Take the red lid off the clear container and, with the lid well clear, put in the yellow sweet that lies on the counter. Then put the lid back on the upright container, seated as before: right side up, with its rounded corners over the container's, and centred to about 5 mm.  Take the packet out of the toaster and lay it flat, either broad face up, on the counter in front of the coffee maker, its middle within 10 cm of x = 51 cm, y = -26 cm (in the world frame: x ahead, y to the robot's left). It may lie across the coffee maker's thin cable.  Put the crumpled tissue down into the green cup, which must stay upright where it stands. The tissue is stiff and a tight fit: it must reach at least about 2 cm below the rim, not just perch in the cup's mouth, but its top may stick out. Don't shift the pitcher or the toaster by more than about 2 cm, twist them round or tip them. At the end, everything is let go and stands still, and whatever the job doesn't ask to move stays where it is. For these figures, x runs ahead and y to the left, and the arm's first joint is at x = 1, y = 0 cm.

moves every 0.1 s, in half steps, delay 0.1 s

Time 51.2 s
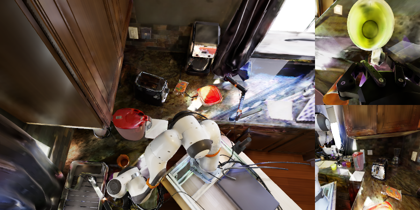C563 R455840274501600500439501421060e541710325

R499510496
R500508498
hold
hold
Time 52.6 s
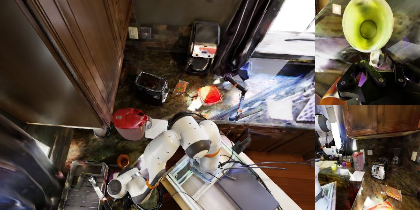C563 R455842273500600500439500421058e540710325

R500498500500500500460
R500498500500500500460
R500498500500500500464
R500498500500500500470
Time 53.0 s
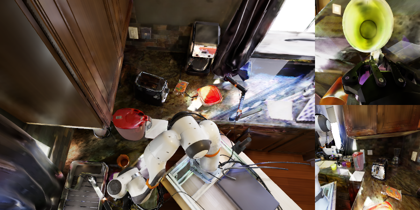C563 R455842273500600500439500421030e540710325

R502498500500500500470
R502498500500500500470
R502498500
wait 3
R502478502498500498490
R500458502
R498416500493500495490
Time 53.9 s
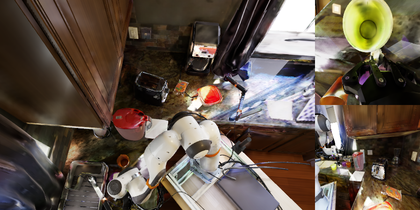C563 R455841273500600500438499421030e541710325

R496382499489500492490
R491352493471502492490
R488338484455502493490
R520372485451506476490
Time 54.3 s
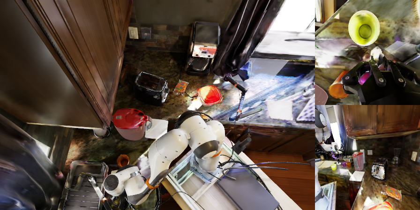C563 R454826272501600491435494424030e549706324

R554410488456508459490
R587450485462510446490
R602474479463510440490
R590486479464508446490
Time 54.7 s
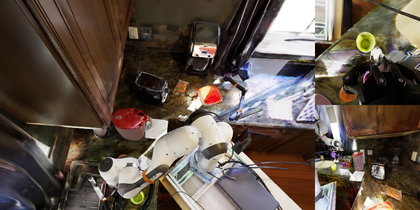C563 R463812271518594472428493431030e557704323

R571490482465508452490
R543496486469506465490
R522502487473504476490
R508502489480500485490
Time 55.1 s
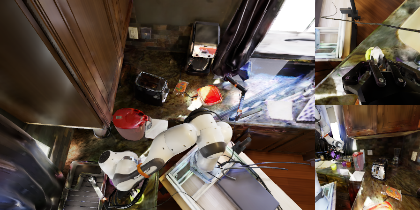C563 R474812270535584459423501436029e556704325

R500500488483498491490
R498496490487498494490
R496492489488496496490
R495490491488496496490
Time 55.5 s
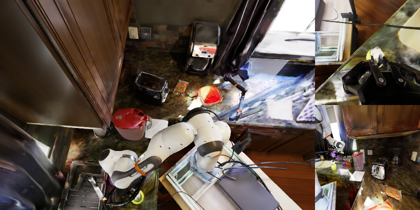C563 R475813269538581456423502437029e554704326

R495490491488496498490
R493492493490498499490
R490494497492498499490
R492496497
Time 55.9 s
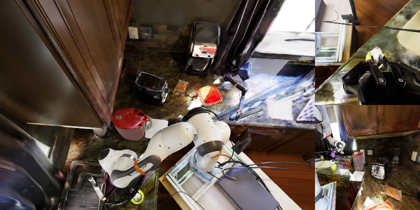C563 R475812268539579454424500436029e553705326

R494498497
hold
hold
hold
